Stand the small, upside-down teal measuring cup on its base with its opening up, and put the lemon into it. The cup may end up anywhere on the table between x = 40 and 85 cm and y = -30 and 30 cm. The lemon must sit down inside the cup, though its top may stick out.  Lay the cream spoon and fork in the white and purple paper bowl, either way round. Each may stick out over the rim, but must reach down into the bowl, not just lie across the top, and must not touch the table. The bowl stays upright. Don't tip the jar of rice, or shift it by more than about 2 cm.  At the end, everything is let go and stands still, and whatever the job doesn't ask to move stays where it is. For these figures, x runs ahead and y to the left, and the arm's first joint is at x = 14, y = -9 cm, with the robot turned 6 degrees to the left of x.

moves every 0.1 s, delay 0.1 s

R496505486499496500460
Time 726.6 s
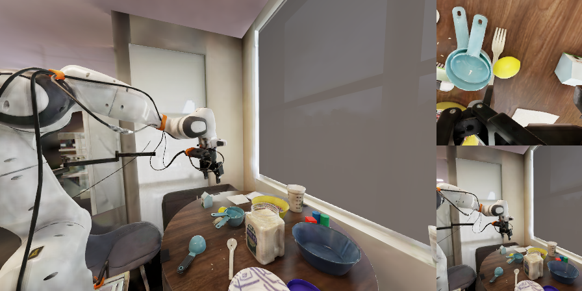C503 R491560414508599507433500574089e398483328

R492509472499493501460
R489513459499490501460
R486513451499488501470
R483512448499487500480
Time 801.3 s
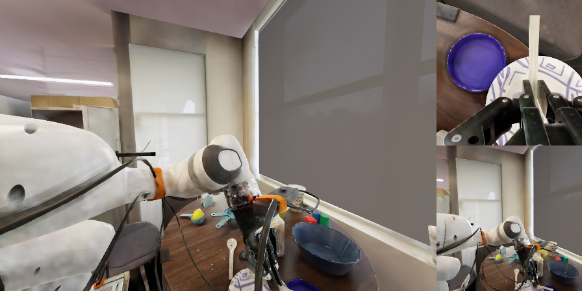C503 R530584317531589466427499432014e417517264

R501493495
R501494498
R501496500
R500498501
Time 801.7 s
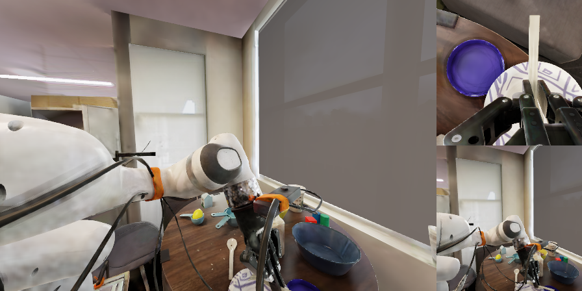C503 R530582315532589466426500432014e416517264

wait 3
R501512501
R501525502
R501531502
R501534503
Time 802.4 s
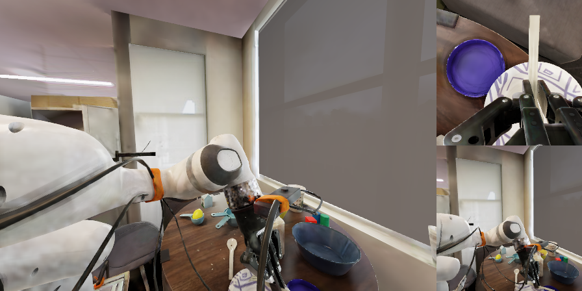C503 R530585315531589466427500432014e416517264

R500527504
R500520505
R500514505501503498490
R500511505501503498490
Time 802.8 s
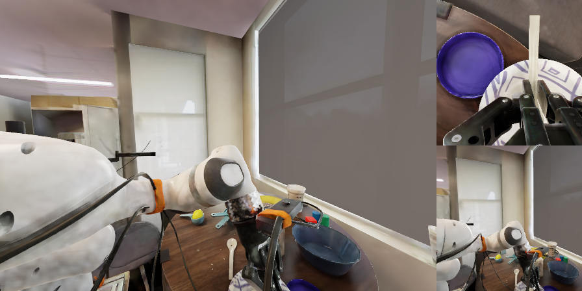C503 R530591315531589466428499431014e417518263

R500509505501503498514
R500508505501503499512
R500507505500502499512
R500507505
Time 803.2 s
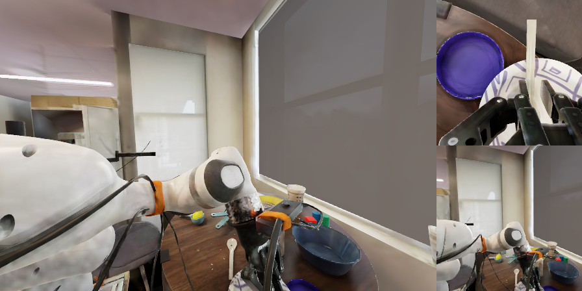C503 R530592315531589466427499431026e418518263

R500507505
R500506504
R500504503
hold
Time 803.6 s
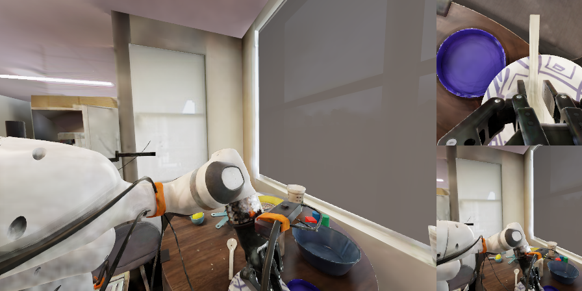C503 R530593316531589466427500432026e418519264

hold
hold
hold
R500487499
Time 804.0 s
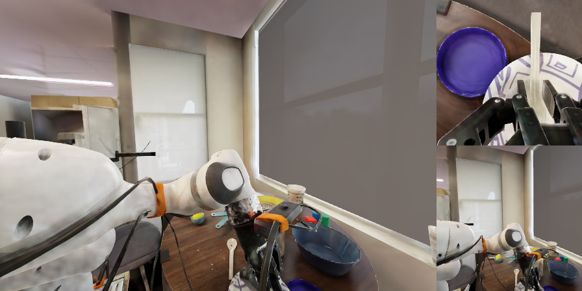C503 R530593316531589466426500432026e419518264

R499474499
R495465505504505501500
R490459509508509503500
R484468513511514506508
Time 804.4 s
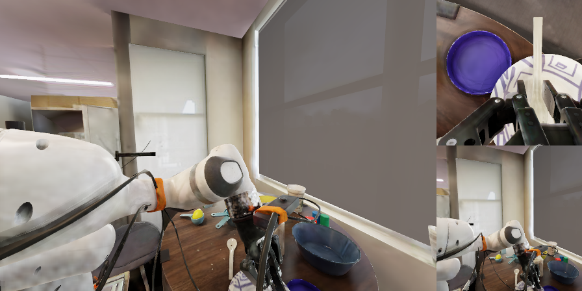C503 R530587319532589468425503434026e418517264

R480478517514517507508
R478488520515518508506
R478492522516519508500
R478493524516519509500
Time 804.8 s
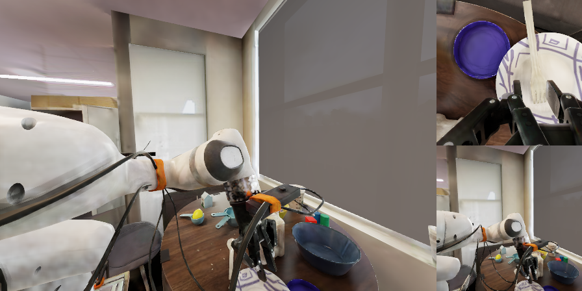C503 R526583325523595477415509449034e418516265

R478492525517519509500e503506497
R478491526518519509500
R478491526518518508500
R478491527519518507500
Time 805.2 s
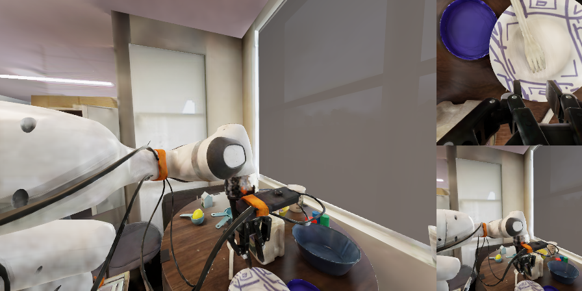C503 R520583332514598488405509469034e419517265

R479491529520518507500
R479491530521518507500
R478491530521517506500
R477491529521517506500
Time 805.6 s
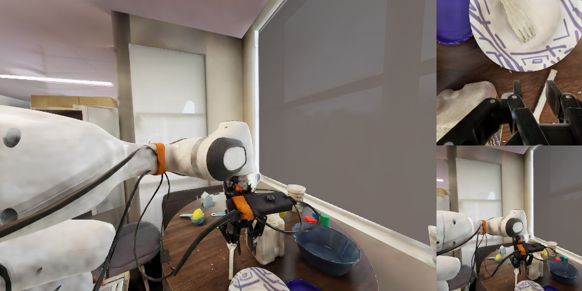C503 R516582341508600503401508490034e418519263

R475492529521517506500
R474505528521516506500
R475515525519514505500
R479516519515510504500
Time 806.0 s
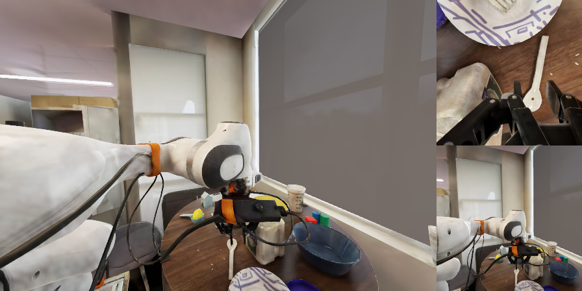C503 R511584349506598518401504510034e417523260

R483519513511505503500
R488517508508502502500
R492516505506500500500
R495515503504499499500
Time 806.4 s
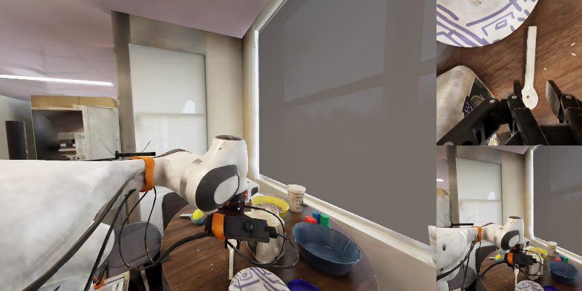C503 R508591351504597525401500516034e415526258

R495512502503498499500
R495509502503498499500
R496507502503498499500
R496506502503498499500
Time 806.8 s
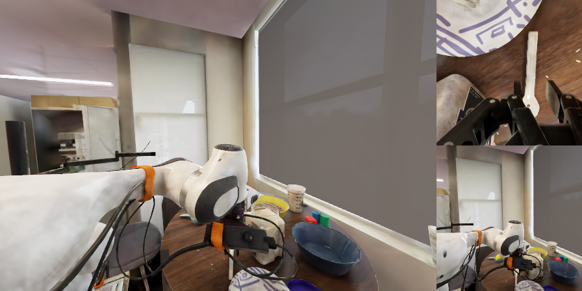C503 R508595352504597525401500516034e415527258

R496506502503498499500
R496506502503498499500
R496503503503498499500
R496500503503498499500
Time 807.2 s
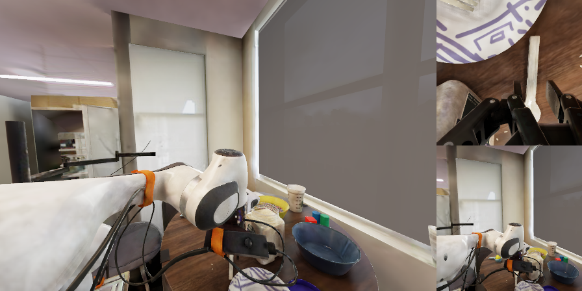C503 R508598351504597525401500516034e415528257

R496497503503498499500
R497497503503498499500
R497496502503498499500
R497497502502498499500
R497497501
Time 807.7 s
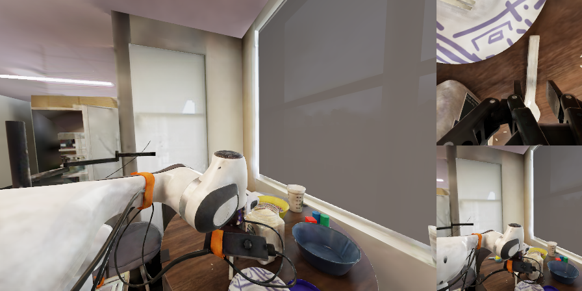C503 R508598352504596527401500516034e415529257

R498498500
R498498499
R499498499
R500499498
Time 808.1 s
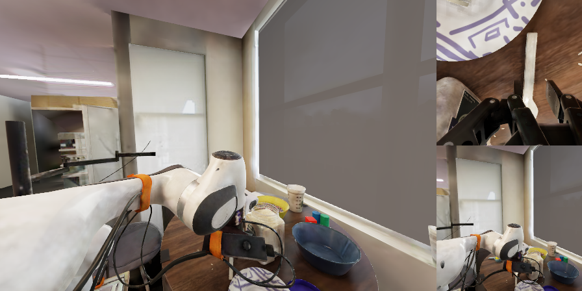C503 R507597353504596528401500515034e414530256

R500500498
R500500498
R500501497
R500501497
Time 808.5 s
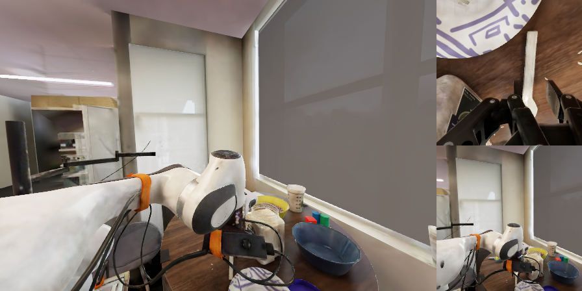C503 R507597353505596528401501514034e414531256

R500501497
R500501498
hold
hold
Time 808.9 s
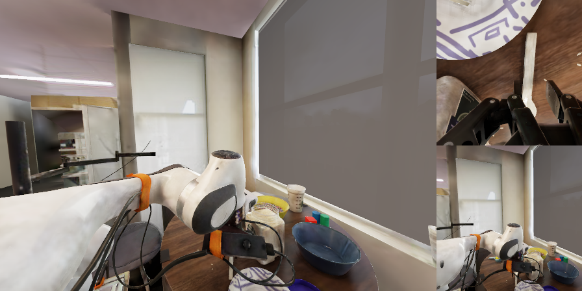C503 R507597352504596528401500514034e414530256

hold
hold
hold
hold
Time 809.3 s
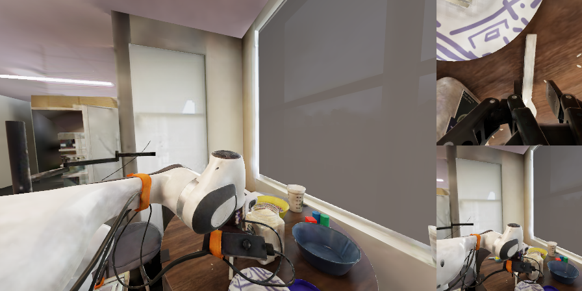C503 R507598352504596527401500514034e414530256

hold
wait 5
R501502497495499501500
R502505493489497502500
R502510494489497502500
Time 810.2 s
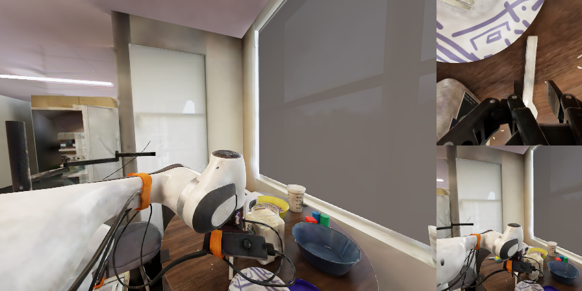C503 R507598351503597524401500514034e415529257

R504514497492498501500
R504514499495499500500
R504515498
R504512499
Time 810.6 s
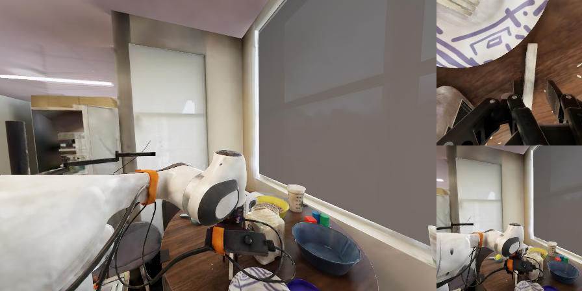C503 R507600350502598518401500512034e417525259

R504509500
R504506502
R504505503
R504505503501500499466
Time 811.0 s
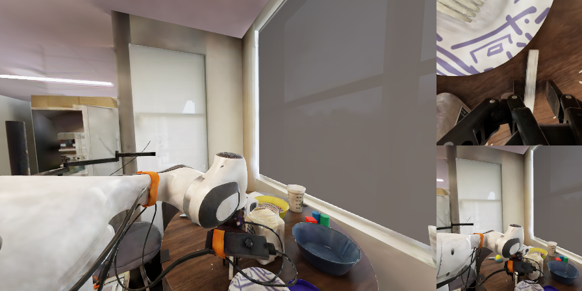C503 R507601349501599517401499512034e417525259

R504505503501500499466
R503505504501500499470
R503503504501500499481
R501499504501500500489
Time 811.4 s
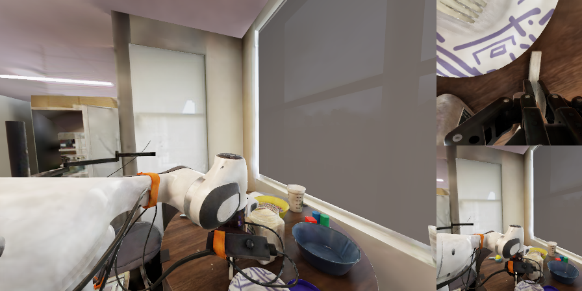C503 R507602349502599517401500512012e417525259

R501495504501500500489
R498472500498496499489
R494449497496491498490
R494441483492484498490
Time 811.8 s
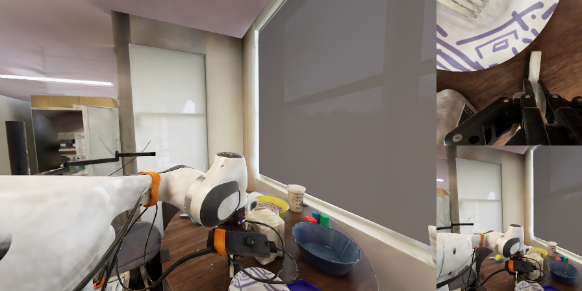C503 R508598350503599516400502509012e417524260

R495442470490480498490
R500459457489478498490
R502473449489477499490
R500484458492483500490
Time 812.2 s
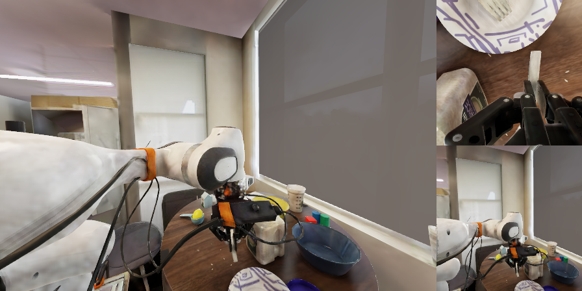C503 R509584342505600505401506487012e416522260

R504488457491483499490
R508489455490481498490
R506490463492485498490
R510490462492484498490
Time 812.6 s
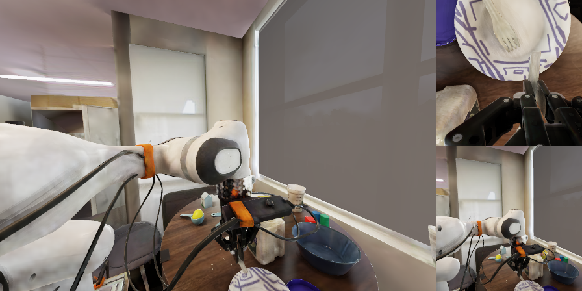C503 R512582331507600497405506469012e414522260

R514491459491482498490
R510492466493485499490
R513494466493485499490
R514497468493485499490
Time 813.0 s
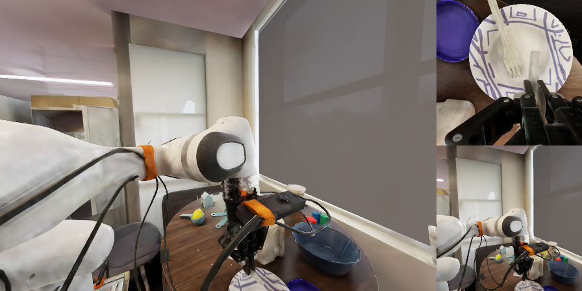C503 R517581322511599490411505454012e414522260

R516498468493486499490
R510499476495490500490
R508498479496492500490
R507498481496492500490
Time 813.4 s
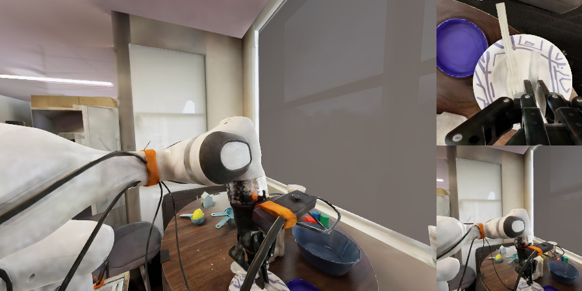C503 R522581315514598485418504443012e414522260

R508498482497493500490
R507498483497494501490
R506499485498495501490e499502499
R505499487498495501490
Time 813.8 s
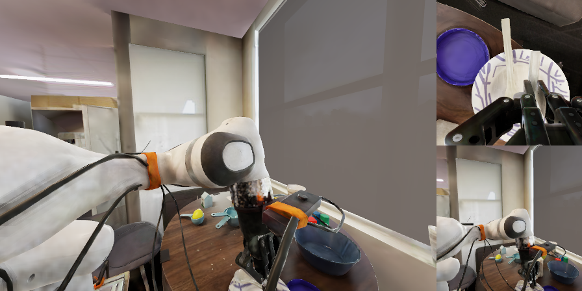C503 R525581312516597483422502437012e414523260

R505499488498495501490
R506498488498495500490
R506498489499496500490
R504498492
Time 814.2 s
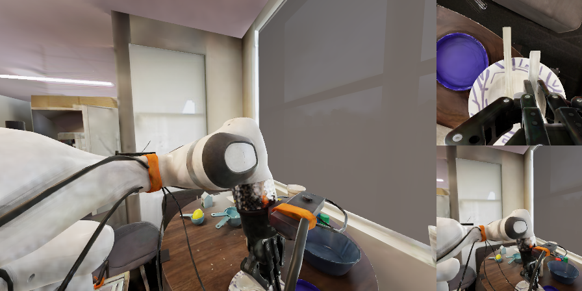C503 R526581309517597481426500433011e414523260

R502498494
R501498496
R501499496
R501499496
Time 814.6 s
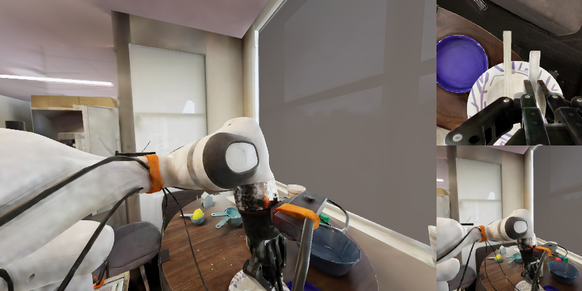C503 R527581309517597481426500432011e414523260

R501499496
R500499497
hold
hold
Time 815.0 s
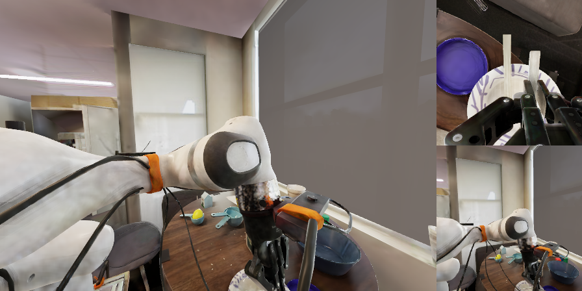C503 R527580308517597481426500432011e414523260

hold
hold
hold
R498500500
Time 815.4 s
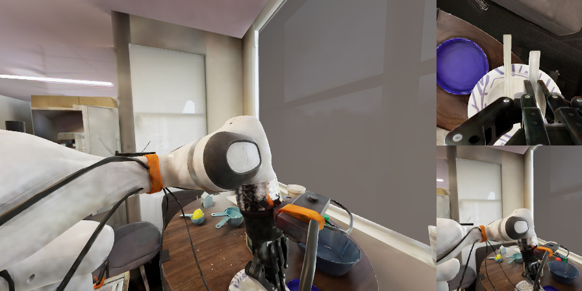C503 R527580308518597482426501432011e414523259

R498500500
R498500499
R498500499
R498513500
R498526500
R498531500
R500532502
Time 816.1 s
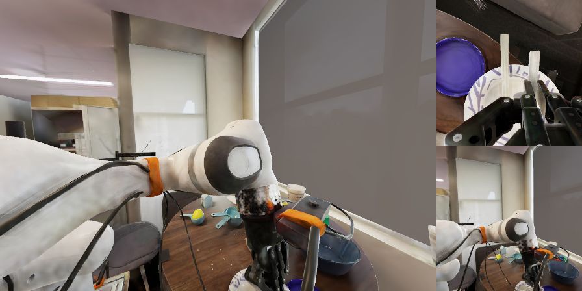C503 R526585306516597481427498432011e414524259

R501524505
R502516506501501497490
R503510507501502497490
R503506507501502497490
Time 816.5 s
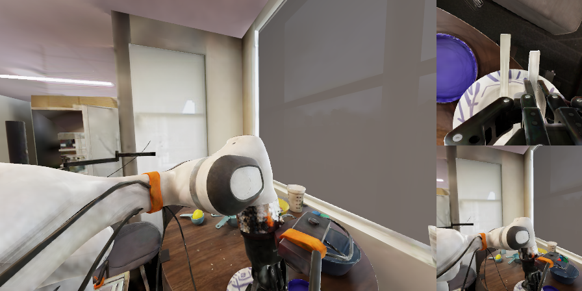C503 R526590306515597480427497431011e414526258

R503505507501502497514
R503505506501503497514
R503505506501503497514
R503504506501503497500
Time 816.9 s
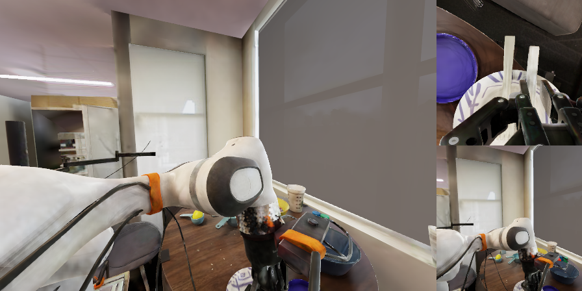C503 R526591306515597480427497431025e414526258

R503503507501502497500
R502502505
R501502503
hold
